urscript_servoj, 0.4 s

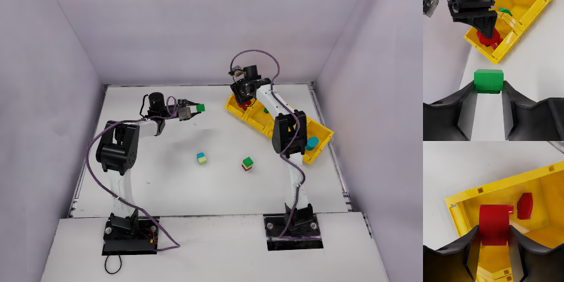R joints 14 138 123 -35 -6 -17, 581 -152 88, 60 25 -76, 51 -85 12, 31. L joints -14 119 69 39 63 46, 473 50 150, 23 -97 -9, -79 -14 -59, 31. Camera -171 6 947, 51 -1 -86, -2 -100 0
servoj([0.2426, 2.4098, 2.1547, -0.6143, -0.0981, -0.3048]) # right
rq_move(171) # right
servoj([-0.2432, 2.0682, 1.2112, 0.6772, 1.0912, 0.7979]) # left
rq_move(172) # left

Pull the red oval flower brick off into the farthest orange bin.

servoj([0.2391, 2.4210, 2.1200, -0.5855, -0.0656, -0.3156]) # right
rq_move(141) # right
rq_move(255) # left
